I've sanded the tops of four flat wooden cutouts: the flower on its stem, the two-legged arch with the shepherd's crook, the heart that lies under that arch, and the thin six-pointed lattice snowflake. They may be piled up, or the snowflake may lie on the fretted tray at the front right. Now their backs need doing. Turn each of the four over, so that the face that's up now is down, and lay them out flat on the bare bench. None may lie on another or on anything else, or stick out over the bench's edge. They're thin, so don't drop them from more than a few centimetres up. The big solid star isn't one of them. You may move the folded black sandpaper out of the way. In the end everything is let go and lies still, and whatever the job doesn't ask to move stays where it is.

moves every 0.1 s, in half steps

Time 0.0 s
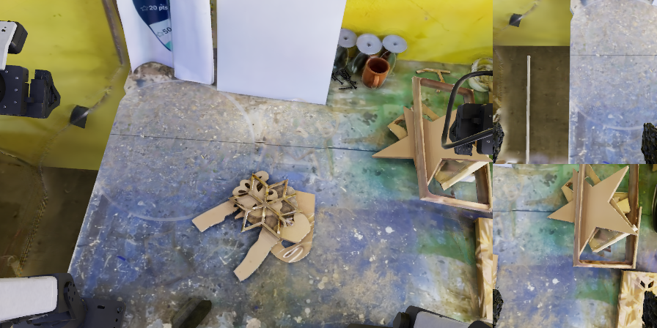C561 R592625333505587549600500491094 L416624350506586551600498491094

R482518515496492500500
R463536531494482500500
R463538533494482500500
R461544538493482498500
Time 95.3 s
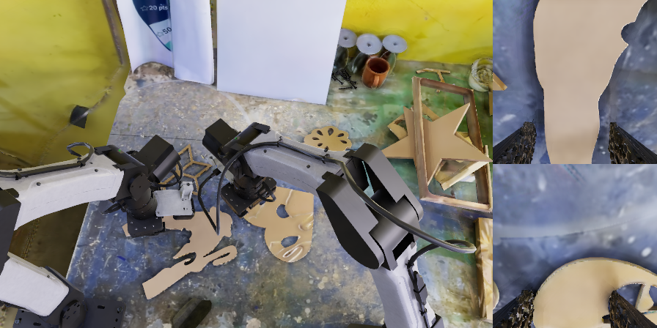C561 R503705337498600500578501563052 L453703326501600503520503402051

R507506495497500497460
R505506496497500497460
R505506496497500497460
R505504496
R505504496
R505504496
R505506496
R505506496
R507504495
R505504496
R505504496
R504474488498502501490 L501480502508500493500
R505442479500506504490 L501460502519500487500
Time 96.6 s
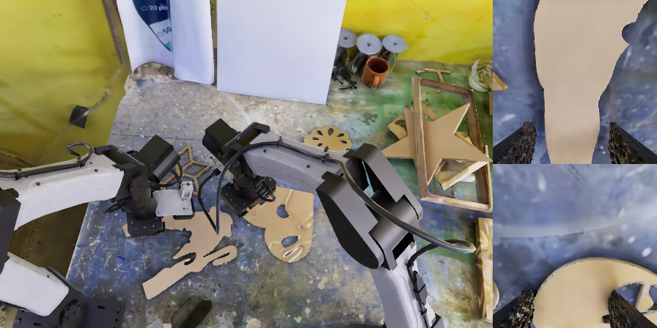C561 R503705337499600500578501563051 L453702327502600504521504402051

R497414480503514518490 L512442504527500475500
R489388481506522532490 L522436500532502467500
R471374498513528546490 L538448499528506460500
R459374515518532555490 L553458499526510454500
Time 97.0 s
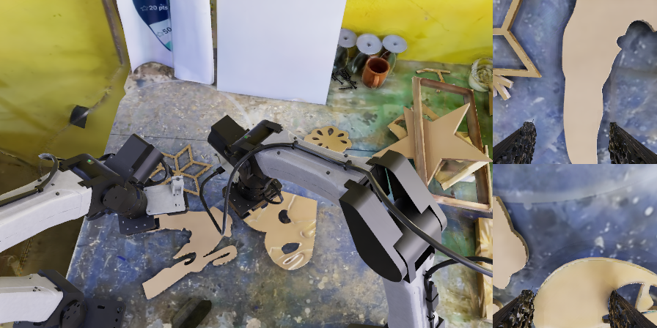C561 R503696332490599499581509558051 L454693327515597520522516404051

R453390528518532559490 L571460501523514449500
R451400540519534561490 L580456502524518444500
R451400546519532563490 L586446502525520442500
R444390551523530568490 L590440501527524441500
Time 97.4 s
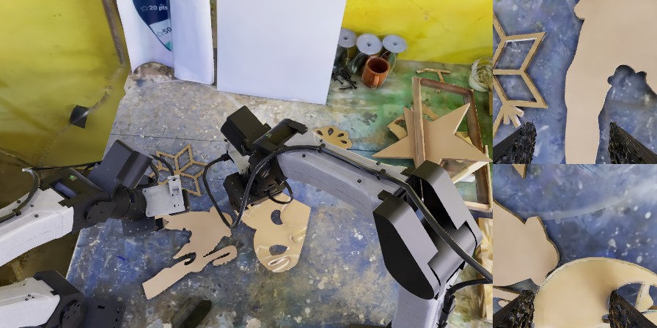C561 R500689333470595503585525546051 L461688328535589528522521405051

R444380551527526571490 L588434497529528440500
R445372553527526573490 L587428493529530440500
R449364553528522575490 L582424484529532440500
R454358554528520575490 L581420478531534441500
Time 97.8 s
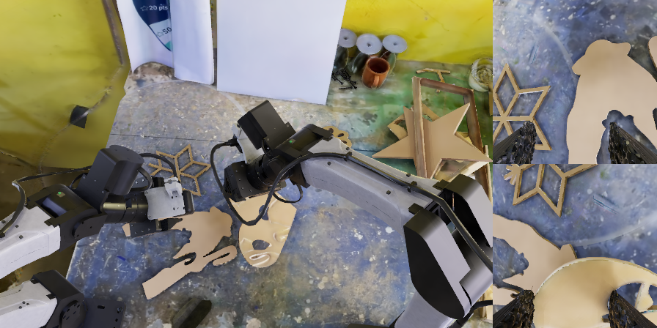C561 R496681337449585512582544538051 L470681327557576532518527405051

R461350549529518577490 L575416472531536441500
R466344545531516578490 L571412467534538442500
R469362537528510564490 L555428475526530454500
R473354531530508563490 L552426468528532455500
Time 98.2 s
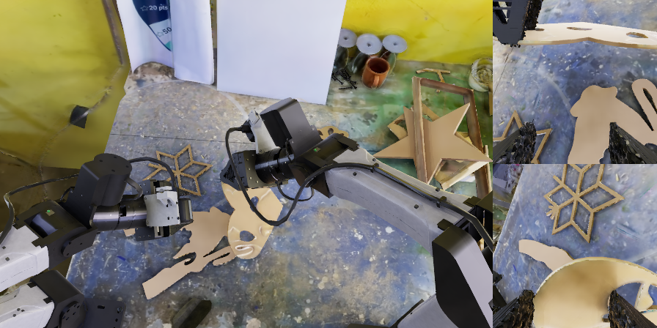C561 R495672340432570519572561534051 L476673323574560532513534407051

R478346527533506567490 L550422462529534453500
R490336519535504572490 L547416448534538449500
R490348519535502560490 L538426460529532457500
R491338516538500563490 L534422455530532459500
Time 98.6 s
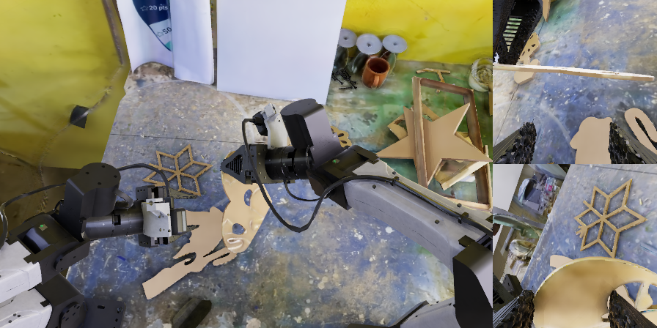C561 R495665340421556524561572534051 L480667319584546528509540409051

R498332505540496566490 L532420448531536458500
R501352502536496555490 L525434452527532464500
R506340493541494557490 L523430447530534461500
R499354496539494547490 L519446459525526469500
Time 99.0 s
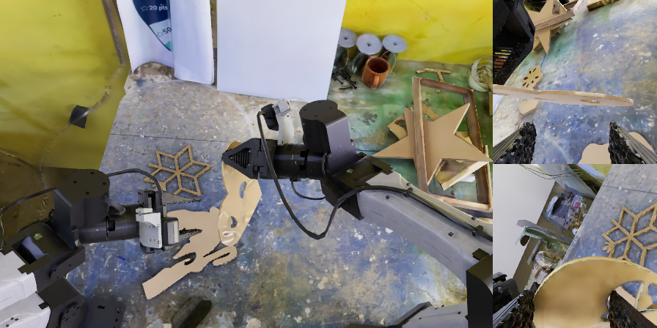C561 R495655340411538527546580539051 L483661314592531522505547412051

R514350480541492553490 L515440448530530465500
R521340471545490558490 L513430438535534461500
R520354473542492550490 L509440445530530467500
R512366481541492540490 L507450457524524474500
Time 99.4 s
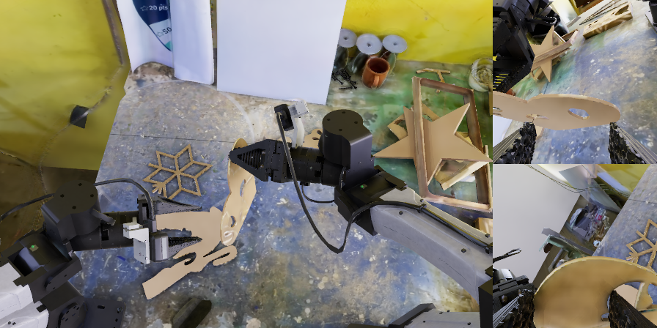C561 R498648338406522527532584544051 L484655309597519515503555417051

R515362467545490541490 L500458449526526473500
R530360448549486546490 L494464432531530469500
R534366447546488543490 L493470434530528472500
R534362442550488543490 L500466449523524476500
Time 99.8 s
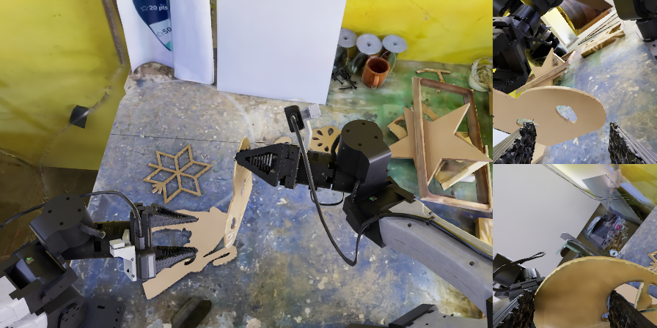C561 R500641333403508524520583552051 L483653303599509509501562421051

R531368439551488541490 L508468465515520484500
R534378436551488539490 L512480474507516491500
R531386441549490535490 L511484479506514493500
R520398445543492531490 L510480481508512493500
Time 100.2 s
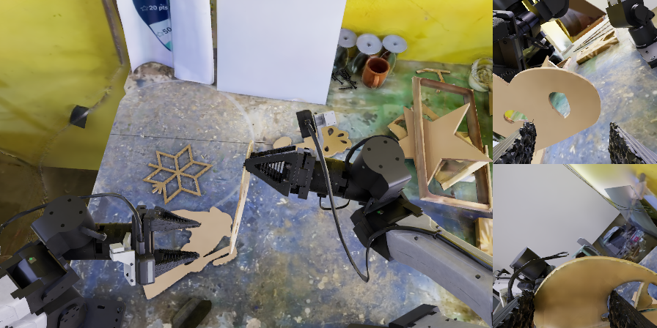C561 R503636328402497520509580560051 L484653301599509505498562421051

R513412448539492524490 L508474482509512490500
R508422452534494522490 L509470484509512490500
R507428455531496520490 L507468485509510490500
R504434454529496519490 L509464484510512488500
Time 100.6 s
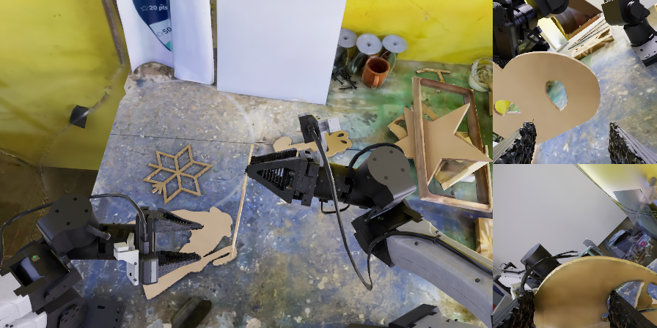C561 R503634325402492517505577564051 L484655301599511503496560420051

R503434456529496519490 L509460484512512487500
R506430464529498519490 L508458486512510487500
R508428471526500518490 L509456484512512487500
R510428475526500518490 L511454483512512487500
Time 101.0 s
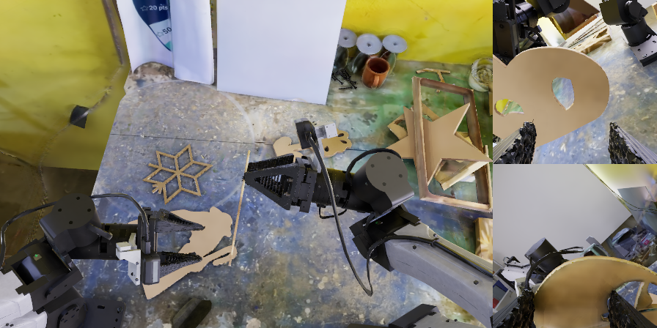C561 R502634322401491515503576565051 L485656301599512502495559419051

R511430477526502518490 L511456485510512488500
R511430477526502518490 L510456486512510487500
R511432477525502516490 L506456487512510487500
R509438479523502515490 L505456485513510484500
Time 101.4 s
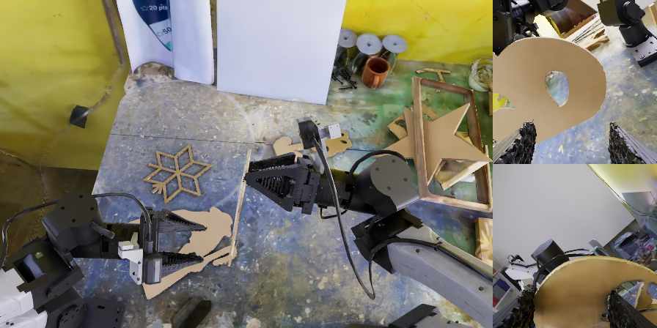C561 R502631321402488514501574567051 L486656300599513501493558419051

R508454488518502513490 L506456487513508484500
R505474496510502509490 L506458487514508486500
R503488501504502505490 L504460488512508487500
L501468491509506490500
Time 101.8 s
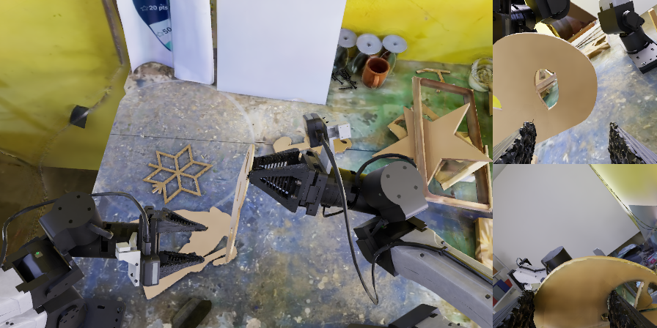C561 R503625319403482513497568573051 L486653299600510499493561421051

L500480494506504493500
R499504503 L499492498
R498506501
R498506501
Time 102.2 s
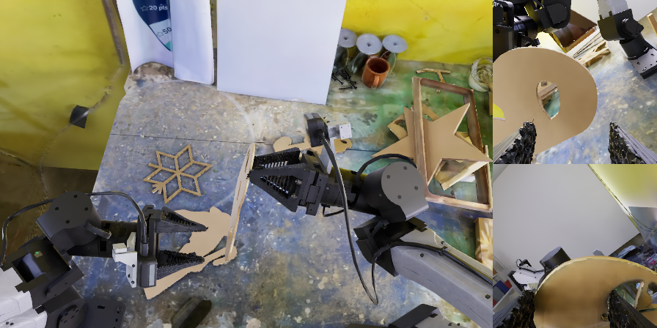C561 R503625319403481514497568573051 L486651299600508497493562422051

R500506500
R498504501
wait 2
L509504497497502503500
L518504496495504504500
L521504494494506507500
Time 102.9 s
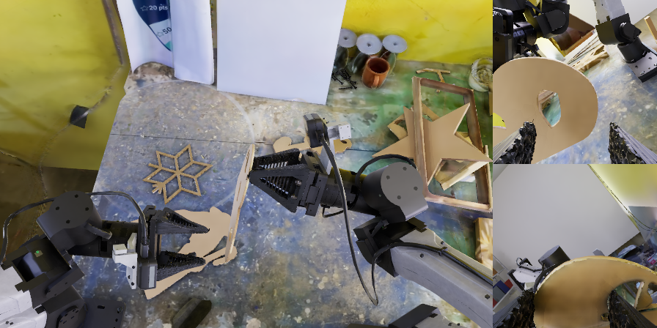C561 R503625319403481514497568573051 L487650297600507495492563423051

L518508502494502507500
L515508505496500506500
L517508504496498506500
L518508504496500506500
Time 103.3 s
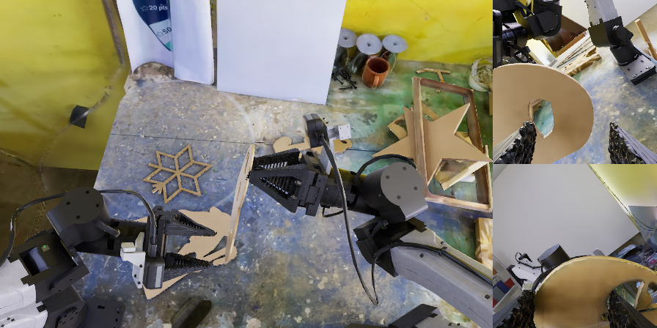C561 R503625319403482514497569573051 L490650296599510490486560421051

L521508505496498506500
L516508509496496506500
L511506511497494503500
L505504513499492503500
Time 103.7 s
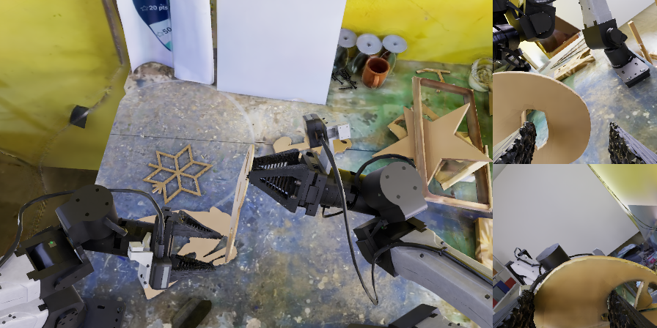C561 R503626319403482514497569572051 L492651295599512487483559421051

L505506513499492503500
L502506512499492503500
L504506511499494503500
L503506509499494503500
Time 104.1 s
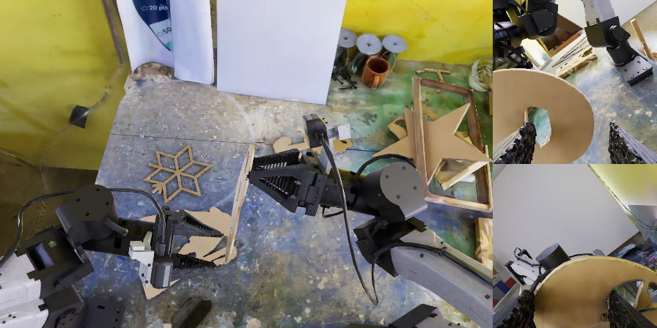C561 R503626319403482514497569572051 L492651296599512489484559420051

L503504507
L501502504
hold
hold
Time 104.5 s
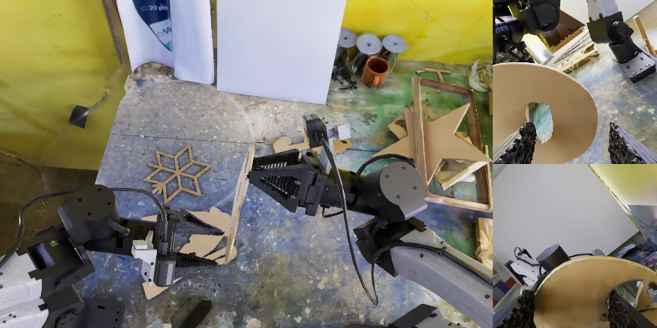C561 R503626319403482514497569572051 L492652297599513491485558420051

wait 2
L499504498
L497508497
L497508497
L497510497
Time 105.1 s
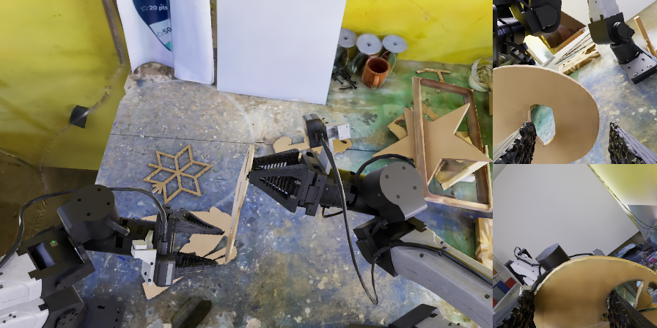C561 R503626319403482514497569572051 L492651297599512491486559421051

L497512497
L497512497
L497512497
L497512497
L497514497
L497514499
L497514499
L497512499
L497508499
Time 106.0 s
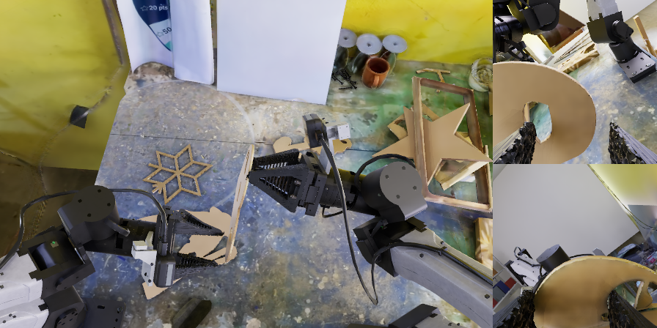C561 R503626319403482514497569572051 L492652297599513491485558420051

L500506500
hold
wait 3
L506502500497502503500
L512504498496504506500
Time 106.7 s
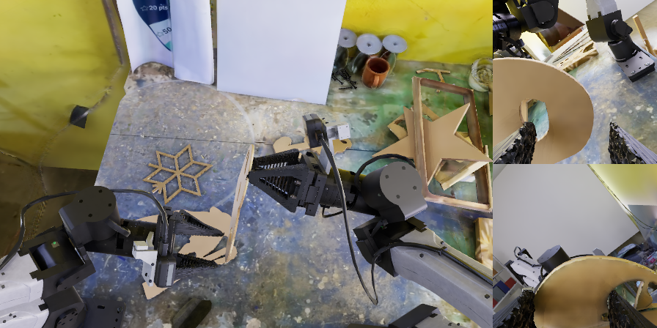C561 R503626319403482514497569572051 L492653297599514491485557420051

L510500498495504504500
L510490498
L508482499
L507478497
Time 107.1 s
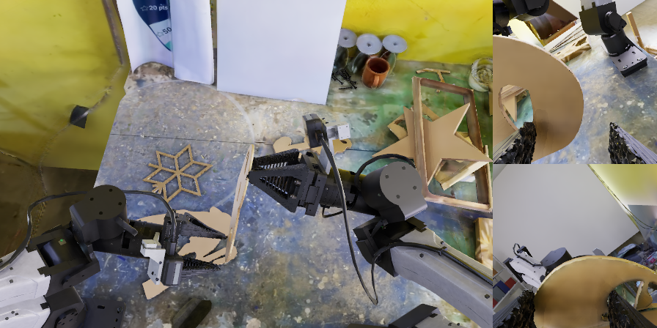C561 R503626319403482514497569572051 L493657297598518490482554418051

L508476499
L508478499
L507478502503502497500
L511478500504504499500
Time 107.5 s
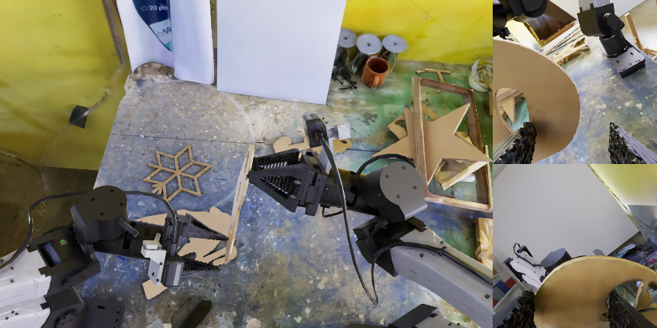C561 R503626319403482514497569572051 L494656296598517489481553418051

L513478501502504499500
L515484499
L512494498499504503500
L510494498
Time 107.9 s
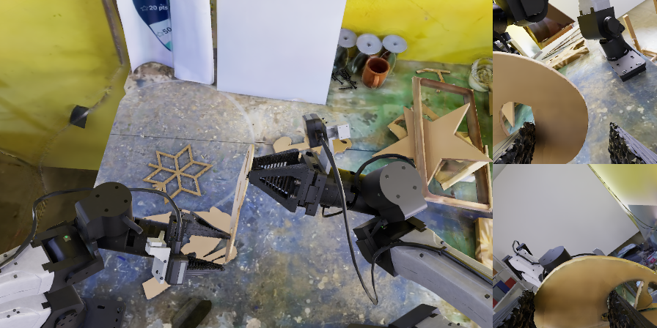C561 R503626319403482514497569572051 L496655296598518487479553418051

L511492500501504502500
L508492499
L506492500
L504492499
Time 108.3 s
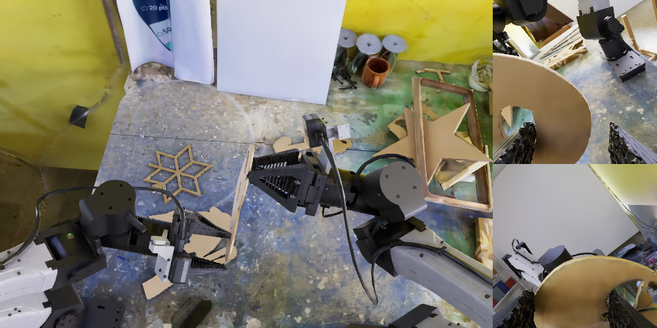C561 R503626319403482514497569572051 L496655297597518486479552418051

L502492499
L502492499
L502492499
L501494497
hold
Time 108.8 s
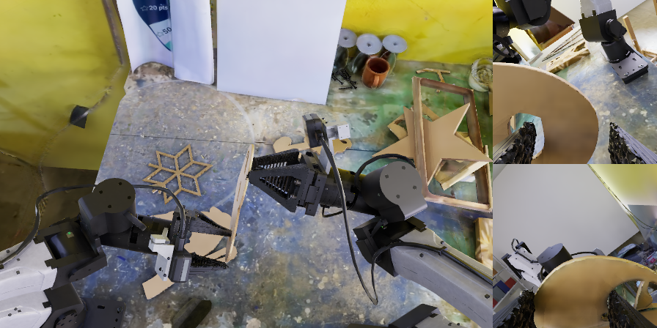C561 R503626319403482514497569572051 L497654297598518487479553418051

L499504496
L499504496
L499502496
hold
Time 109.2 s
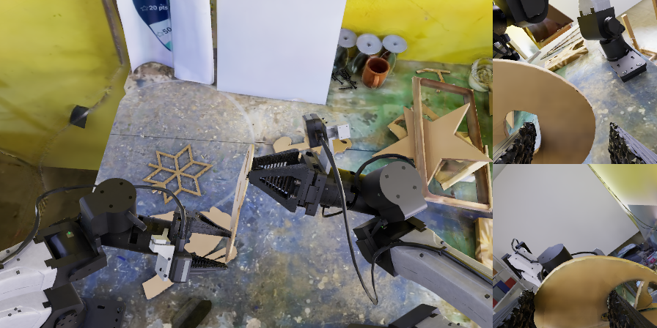C561 R503626319403482514497569572051 L497654297597519486478553418051

hold
hold
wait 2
L501498497499500498460
L499498498500500500460
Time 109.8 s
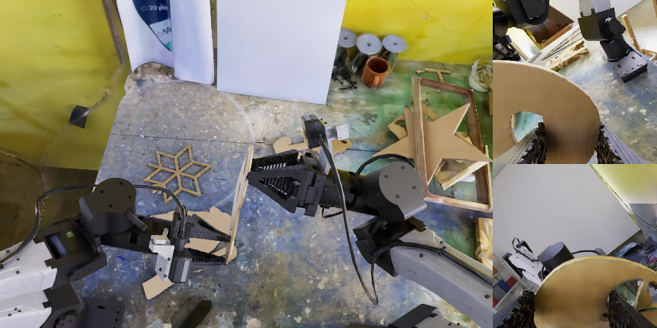C561 R503626319402482513497569572051 L497654297597518486479554418034

R503498503 L499502498498500501466
R503498503 L499502498498500501466
R503498503 L499502498498500501466
hold
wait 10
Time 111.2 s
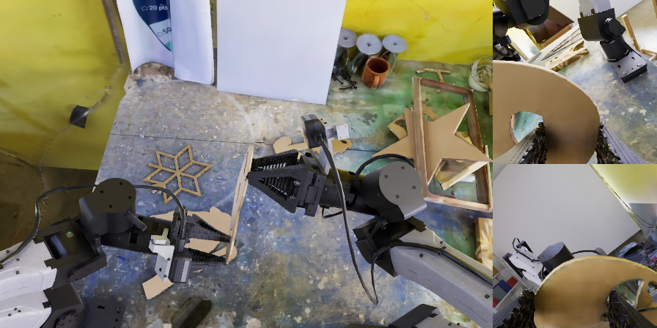C561 R503626319402482513497570572050 L497654297597518486479554418034

R500498500502500499518
R500498500502500499518
R500498500502500499516
hold
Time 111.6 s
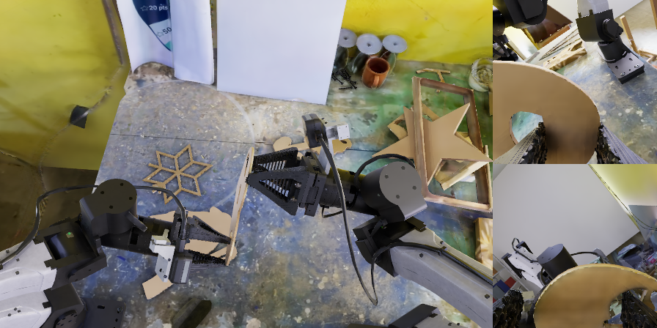C561 R503626319403482513497568573067 L497654296597519486478552418034

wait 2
R514504497500504500500 L504508511501494508490
R528506494500508500500 L507514519500490517490
R550510492503514501500 L514532527499484532490
R569518489503520501500 L519552533496480546490
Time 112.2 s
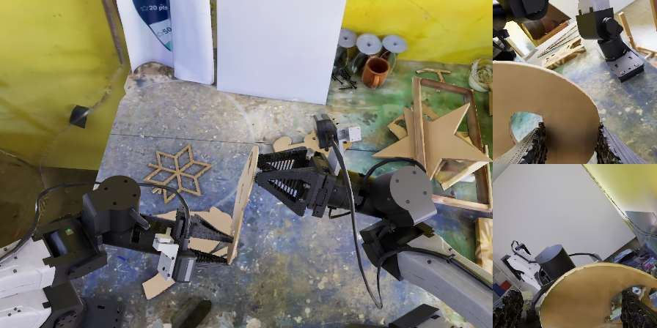C561 R508624319404480518500566575067 L498654296596524486476550417034

R574530504502530499500 L517572534496478557490
R573538518496534495500 L512572538501478559490
R565546544489540489527 L506566534506482557490
R559558561482544485527 L502562533511486558490
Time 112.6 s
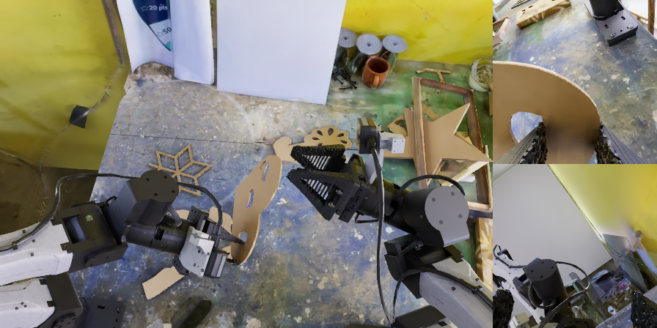C561 R520622322409477534514561578086 L501664299586550490468538413034

R554572571471544481514 L496562529513490559490
R554580576468546478500 L490562525514492561490
R557578573467546476500 L487560522516496560490
R557568568471544474500 L482558520518498559490
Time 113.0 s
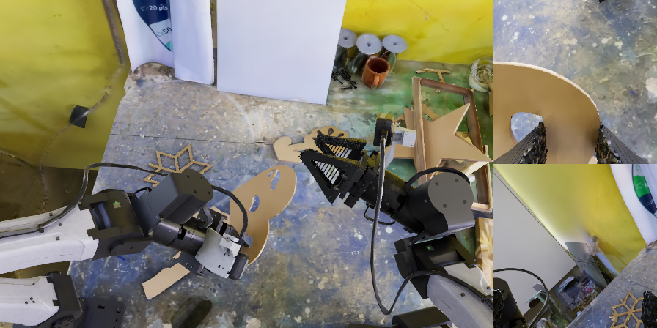C561 R528630333418490557537565566093 L501672300569572493460530413034

R563566560472542472500 L484554519519502561490
R565568553470542471500 L485550518521506561490
R566572539468540467500 L491548516521510561490
R567574531468536465500 L489548515521512561490
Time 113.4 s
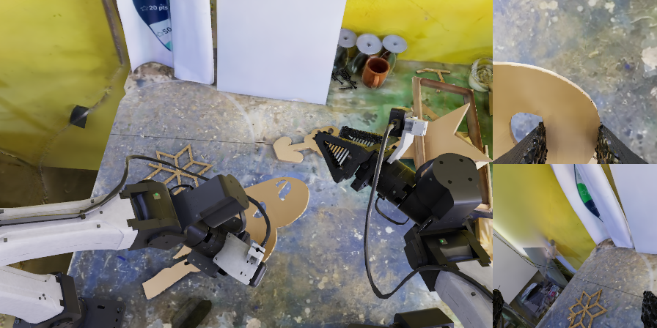C561 R538635341432506573559564549093 L503679300547588495450522417034

R574572521468536465500 L489550515521514561490
R578568516467534463500 L489550515521516561490
R579562505465532464500 L499558515520518559490
R578558497465530464500 L509566514518520559490
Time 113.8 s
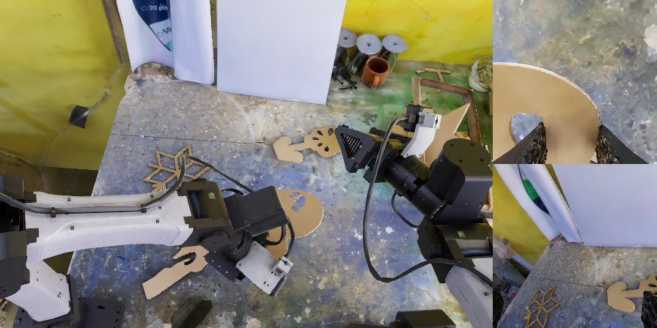C561 R550640346450525583577556529093 L506685300524597497439513422034

R570554487467526468500 L520574514514518548490
R560554478468520471500 L524576512510514539490
R554550473471518473500 L526576512507512531490
R536540476476510481500 L518554513507510525490
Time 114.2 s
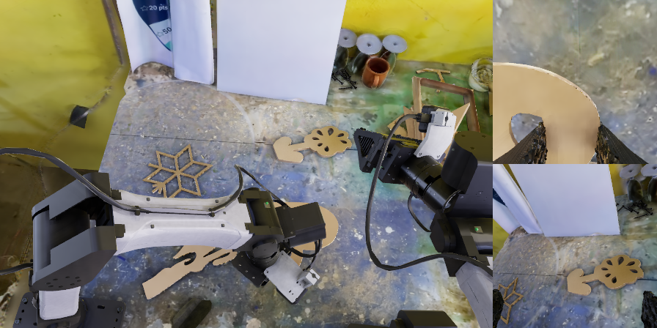C561 R560645345466541585588546514093 L514696300509600497433504426034

R544538469473512478500 L502534512507508519490
R556538462469516473500 L485518512507506514490
R567536450465518468500 L481510511507506514490
R569540440460518466500 L483510511507506514490
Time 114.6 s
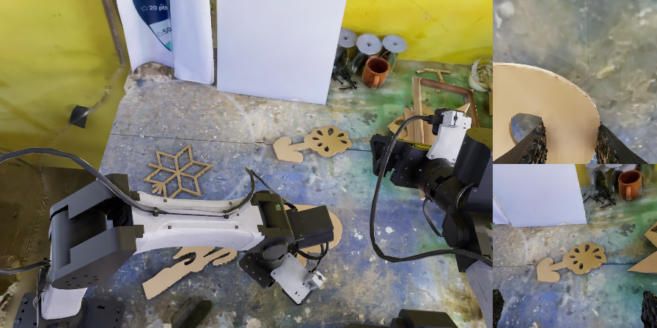C561 R569646342480553582594534501093 L515698300508600497433503426034

R568544425455516466500 L483510511507506514490
R567544415451514467500 L485510510507506512490
R557544408451512471500 L486514507506506511490
R547540410454508474500 L487514505503504509490
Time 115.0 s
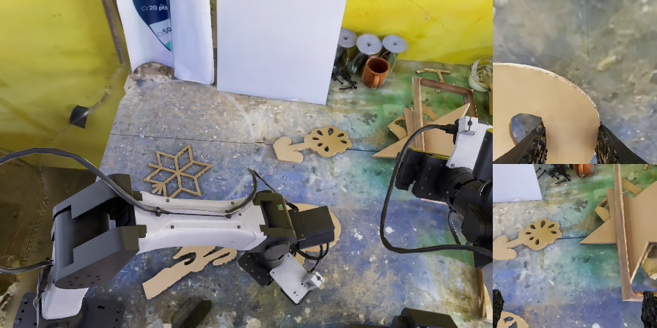C561 R579648335496566575598518489093 L514698301505600499431503427034

R535538416458506479500 L491508503502502506490
R519534435468502488500 L496502501
R515518449478504493500
R513506461486506497500
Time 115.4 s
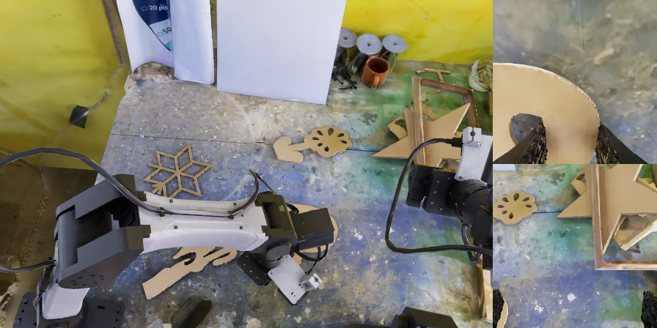C561 R584650326506576565599506484093 L513700302502600500430501428034

R513496467490506497500
R511496472493506498500
R508500476492506501500
R506502476492504501500
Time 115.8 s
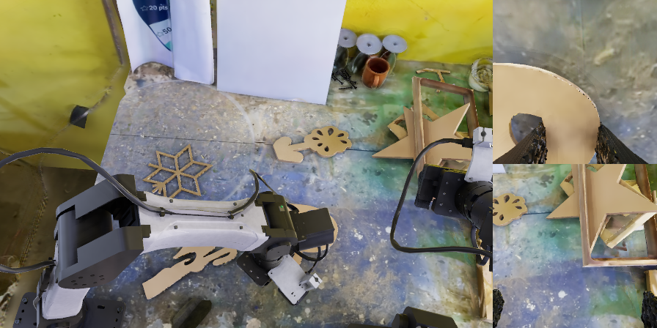C561 R587647325510575565598503481093 L513700302502600500430501428034

R506502476492504501500
R506502476493504503500
R502504478493504503500
R499508481493502505500
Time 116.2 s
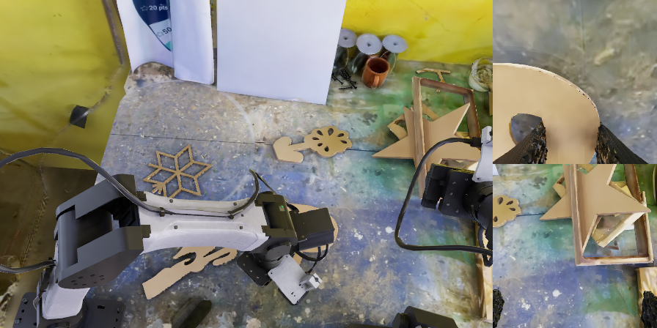C561 R589645323513575565598501479093 L513700302502600500430501428034

R494512483493502505500
R494514485493500505500
R493514486493500505500
R491514486493500505500
